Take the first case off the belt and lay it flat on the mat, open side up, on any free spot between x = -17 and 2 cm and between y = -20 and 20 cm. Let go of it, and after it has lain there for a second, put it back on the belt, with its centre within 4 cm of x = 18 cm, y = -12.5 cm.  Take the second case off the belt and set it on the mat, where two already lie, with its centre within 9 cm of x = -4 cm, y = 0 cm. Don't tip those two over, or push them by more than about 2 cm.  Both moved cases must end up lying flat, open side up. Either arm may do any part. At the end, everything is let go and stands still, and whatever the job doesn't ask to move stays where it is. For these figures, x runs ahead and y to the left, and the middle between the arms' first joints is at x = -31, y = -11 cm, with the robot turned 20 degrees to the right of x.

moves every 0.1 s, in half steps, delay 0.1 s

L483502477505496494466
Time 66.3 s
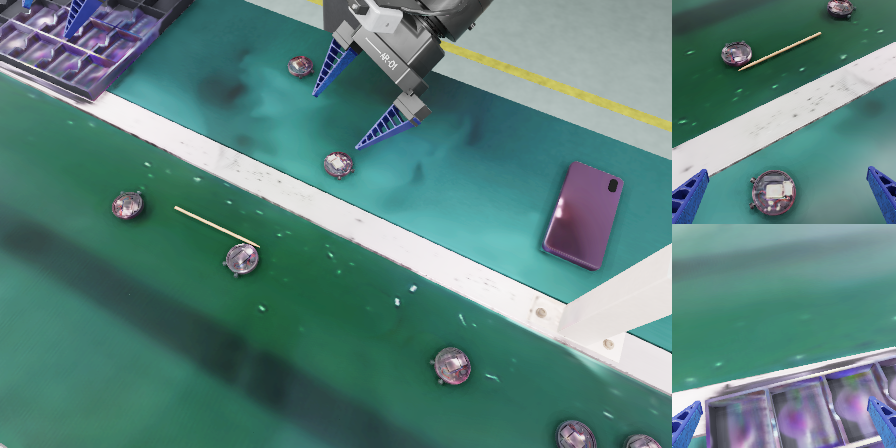C563 R387611389449557436422501563104e468577479 L495612344431558456446499584103e593550410

L463504454511490486466
L466490462505492494481
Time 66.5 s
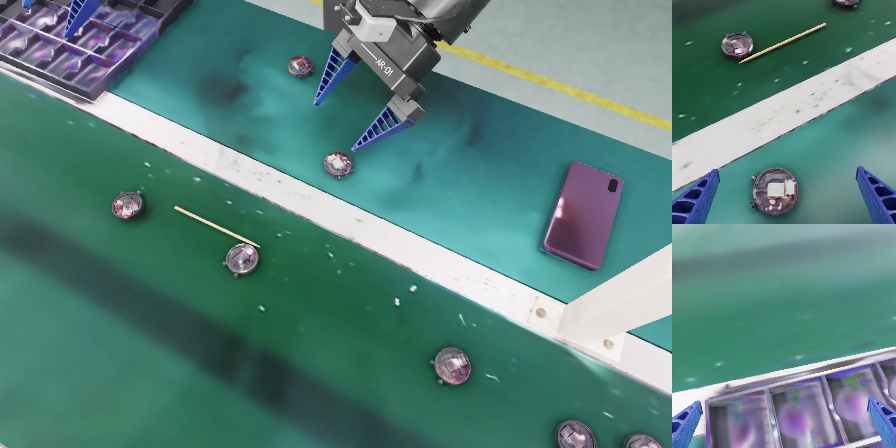C563 R387611389449557436422501563104e468577479 L494614341435563457444498583081e591554409

L468494463506494495500e471548440
L467510452511490486500e455564407
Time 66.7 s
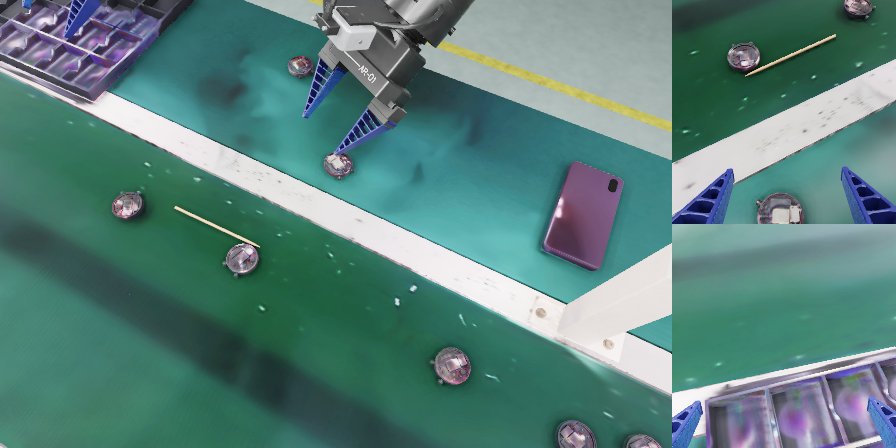C563 R387611389449557436422501563104e468577479 L490613338438566457441497581070e585561405

L455502443507492488500
L455508447510490487500
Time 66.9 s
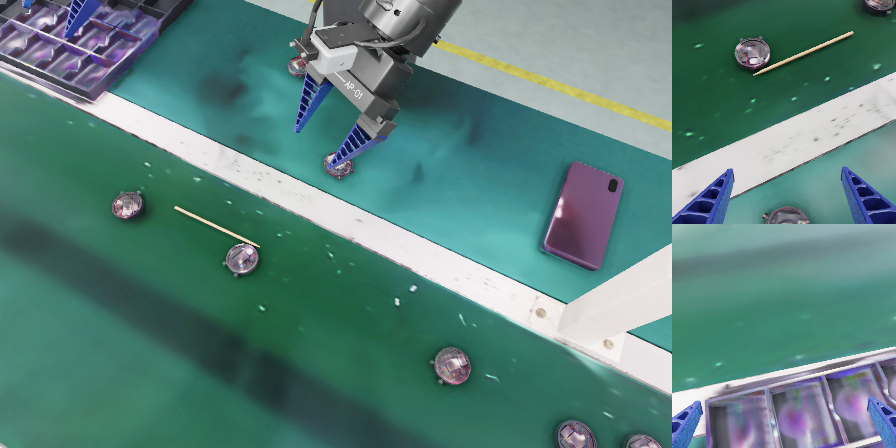C563 R387611389449557436422501563104e468577479 L486615331444571458438498578070e578569395

L454516445513488487500
L455512447510490487500e436528393
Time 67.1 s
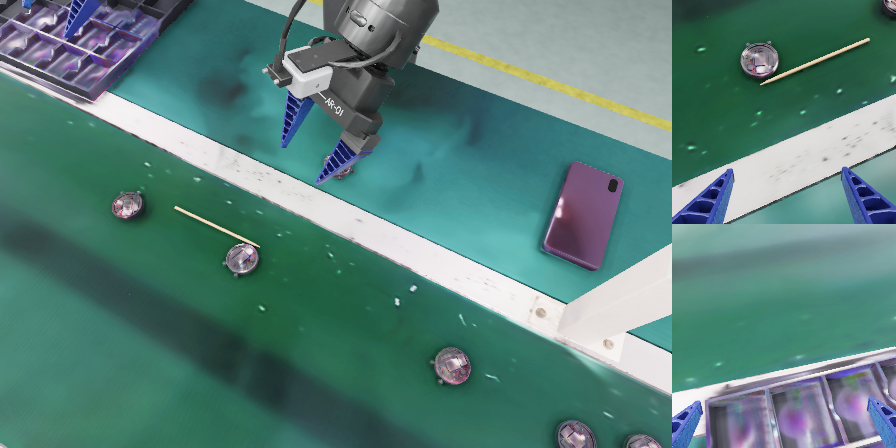C563 R387611389449557436422501563104e468577479 L483616327449575459435498576070e572573388

L461518450511490486500e442512388
L458524450512492484500
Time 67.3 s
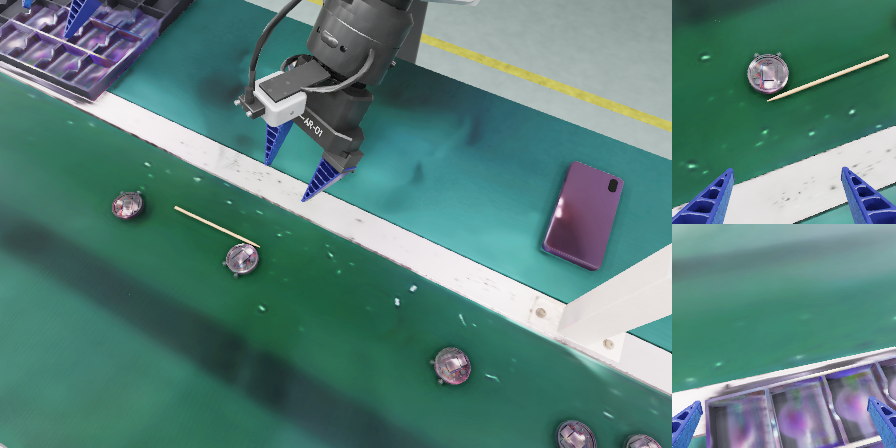C563 R387611389449557436422501563104e468577479 L479618322455580460431497573070e565575378

L460524454513490487500
L464526455510490487500
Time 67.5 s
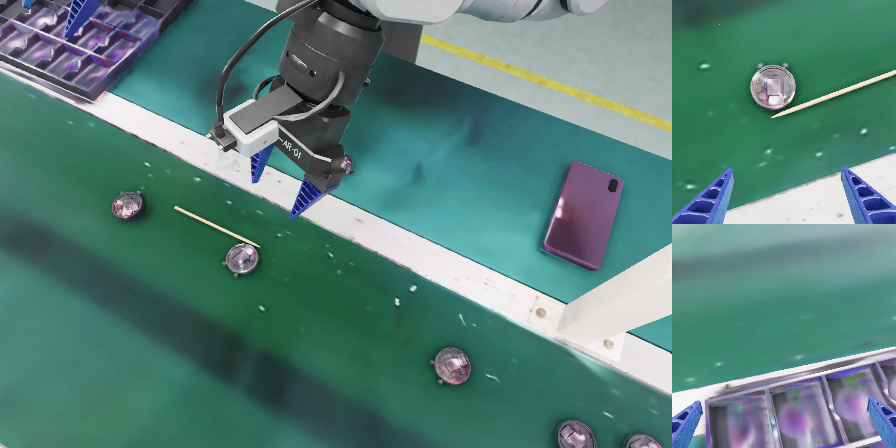C563 R387611389449557436422501563104e468577479 L474621316462585463428498570070e555576369

L470528464510492487500e446488439
L475524471510492490500e459484441
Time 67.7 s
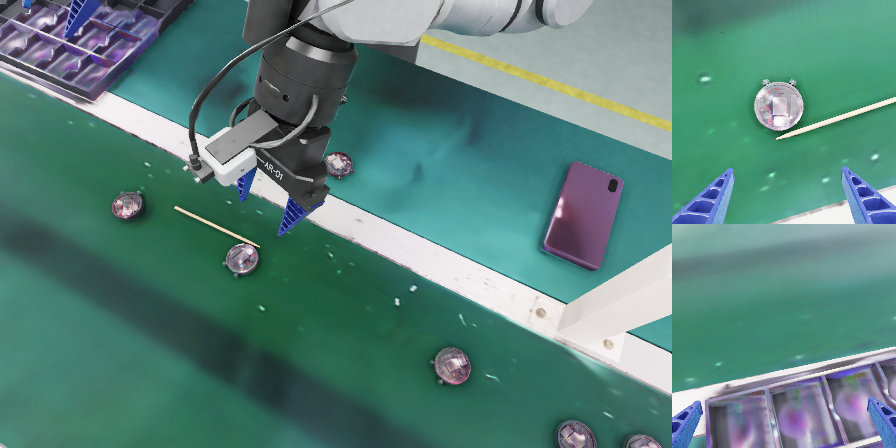C563 R387611389449557436422501563104e468577479 L471623313466587464426499568070e550576364

L481520475506496492500
L485518483504498495500
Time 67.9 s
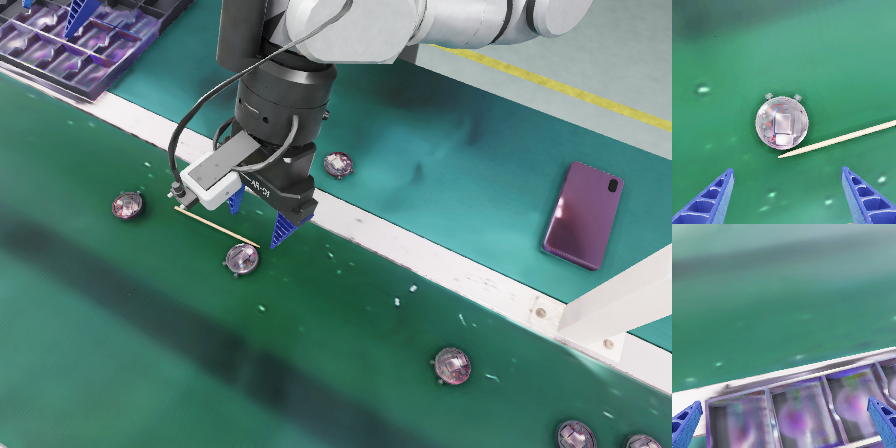C563 R387611389449557436422501563104e468577479 L469626310469589466425499566070e546574359

L488516486502498497500
L490512490
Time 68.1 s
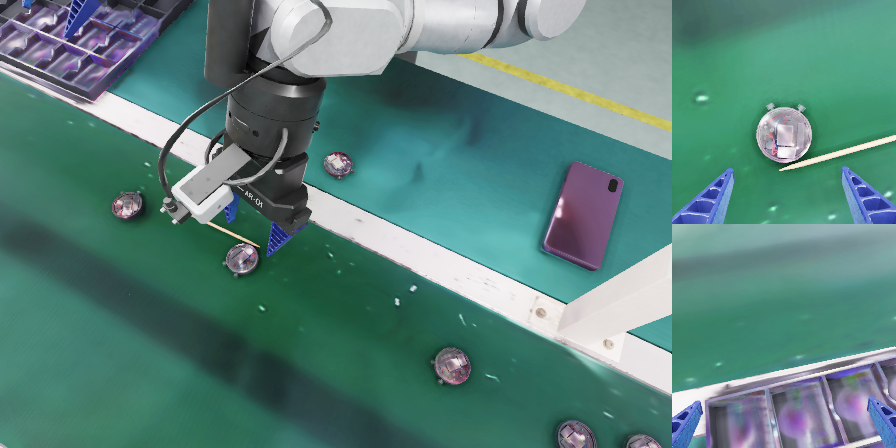C563 R387611389449557436422501563104e468577479 L468628308471590467424500565070e544574357

L490510493501498498500e493490480
L492508494e494490478
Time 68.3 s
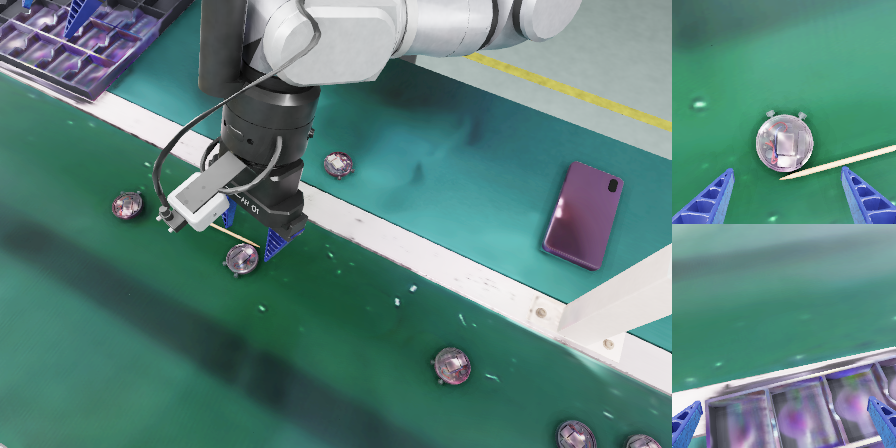C563 R387611389449557436422501563104e468577479 L467629307472590467423500564070e542573356

L495504496
L496506499
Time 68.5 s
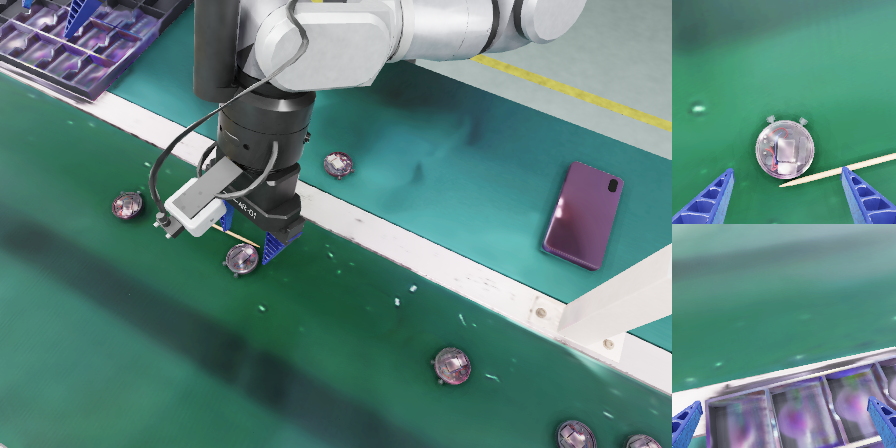C563 R387611389449557436422501563104e468577479 L466630306473590467423500564070e542573354

L495508496
L494508495
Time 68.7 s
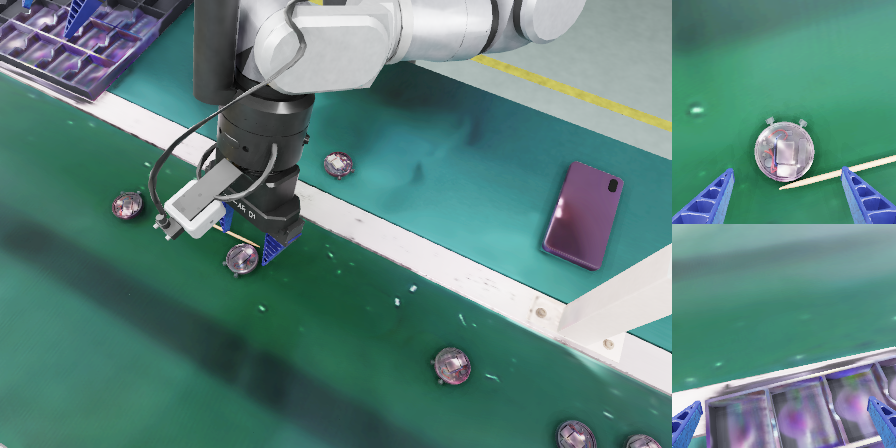C563 R387611389449557436422501563104e468577479 L466630306473590467423500564070e542572354

L495508496
L496504499
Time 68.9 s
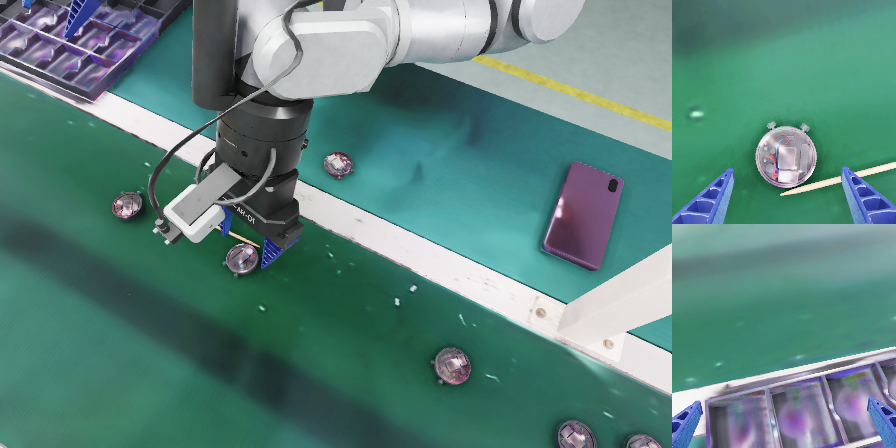C563 R387611389449557436422501563104e468577479 L466631305473590467423500564070e542572354

Le499496492
L496500502
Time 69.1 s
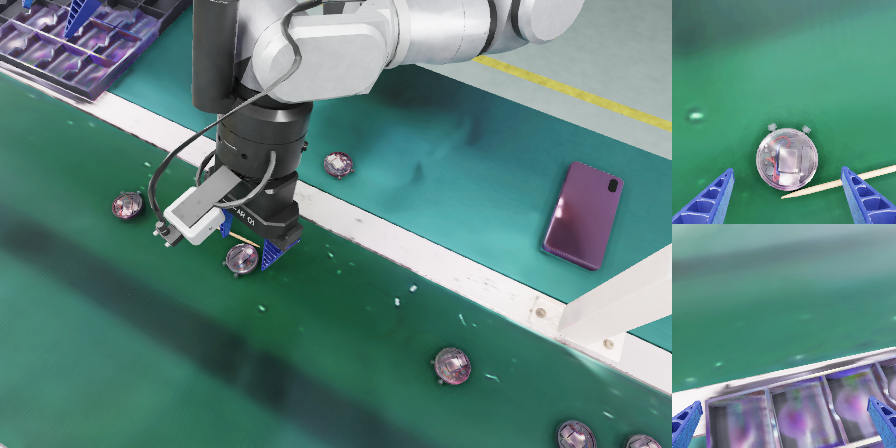C563 R387611389449557436422501563104e468577479 L466631305473590467423500564070e542572354

hold
hold
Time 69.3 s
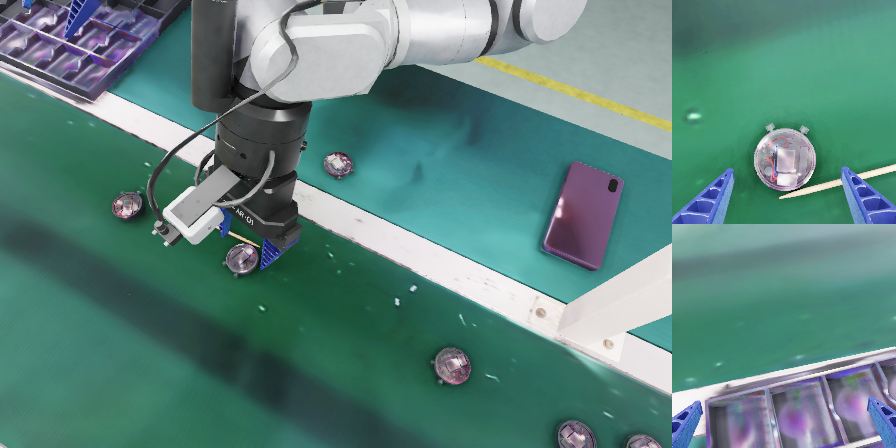C563 R387611389449557436422501563104e468577479 L466632305473590467423500564070e542572353

hold
L498504496501500498495
L498508493501500498495
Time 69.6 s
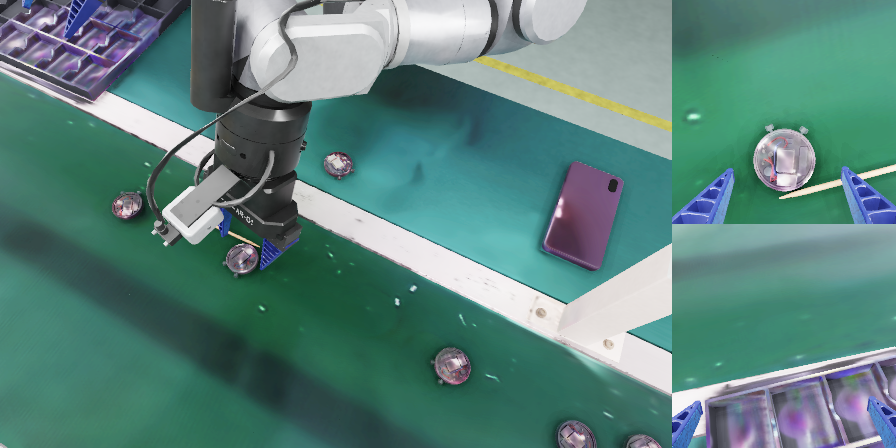C563 R387611389449557436422501563104e468577479 L465632305473591467423500564069e542572353

L496508492
L498508493
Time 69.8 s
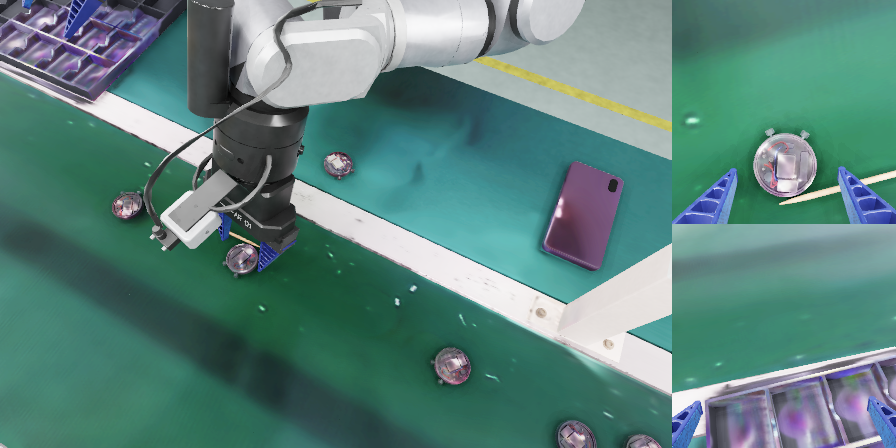C563 R387611389449557436422501563104e468577479 L465633305473591468423500564066e541572352

L496508495500500500492
L496508495500500500492
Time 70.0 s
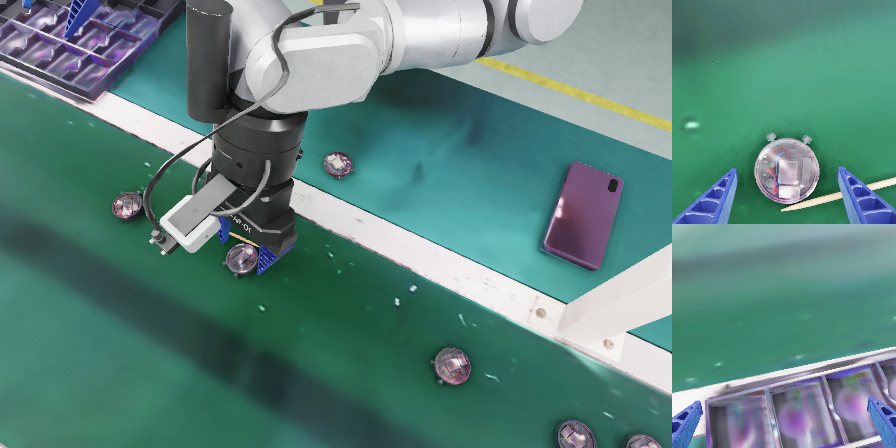C563 R387611389449557436422501563104e468577479 L465633304473591468423500564064e540571352

L498508496
L498504499500500500469
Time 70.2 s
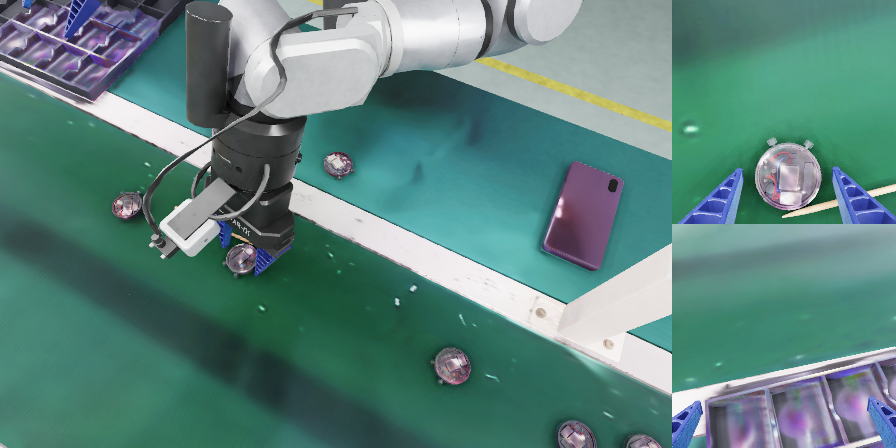C563 R387611389449557436422501563104e468577479 L464634303473591467423500564059e540571352

L500502500500500500469
L500500500500500500483
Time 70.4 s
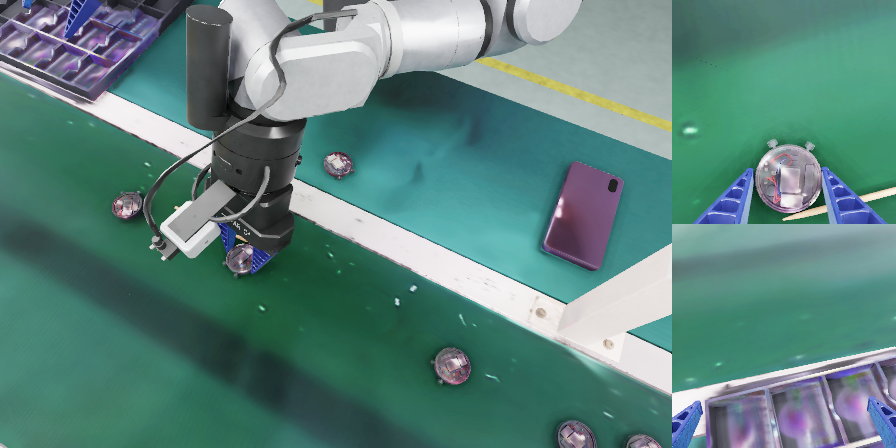C563 R387611389449557436422501563104e468577479 L464634303473591468423500564043e540571352

L500502500500500500488
L500502500500500500488
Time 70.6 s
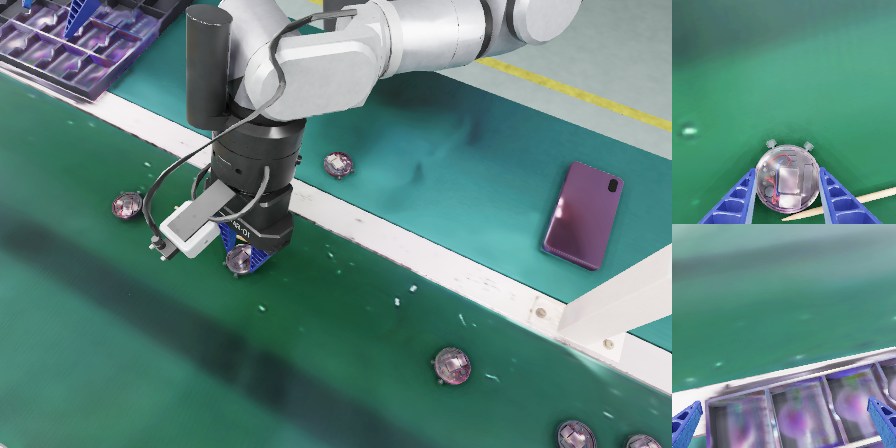C563 R387611389449557436422501563104e468577479 L464635303473591468423500564041e540571352

L500500500500500500488
hold
L500484503
L501468506
L507458530499510502490
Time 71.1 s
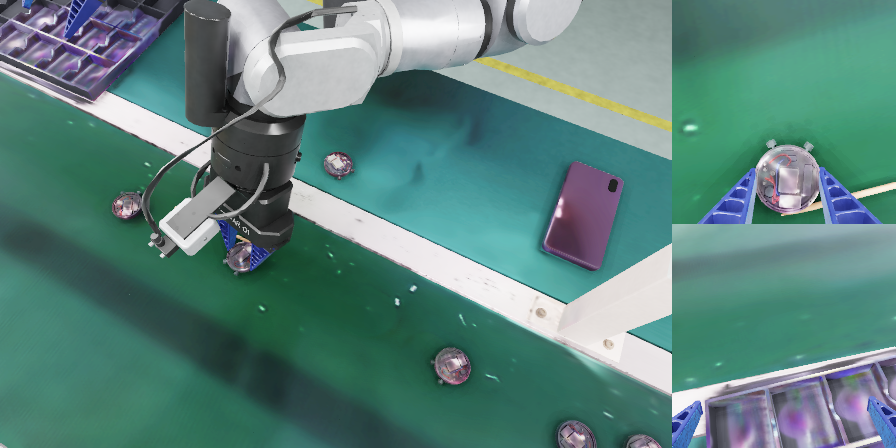C563 R387611389449557436422501563104e468577479 L465632304474591468423501564041e541571352

L513454555499520502490
L519474570500522500490
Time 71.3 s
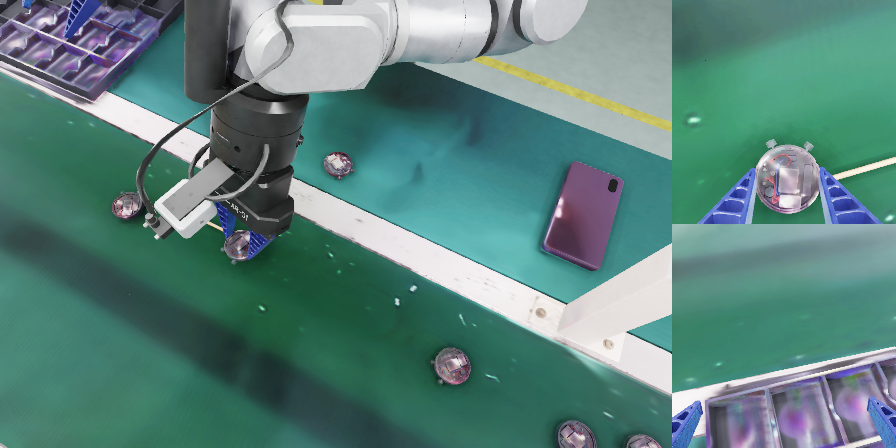C563 R387611389449557436422501563104e468577479 L466627310471591469428500569041e544572353

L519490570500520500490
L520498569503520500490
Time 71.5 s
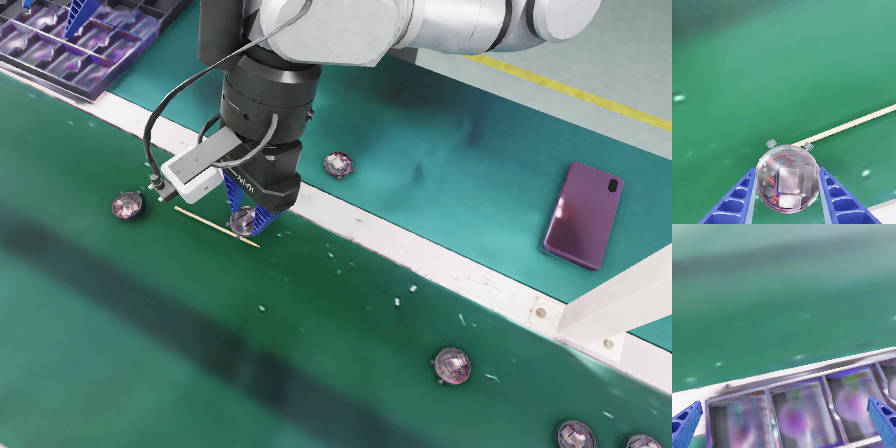C563 R387611389449557436422501563104e468577479 L467626315469590471432500573036e547572354

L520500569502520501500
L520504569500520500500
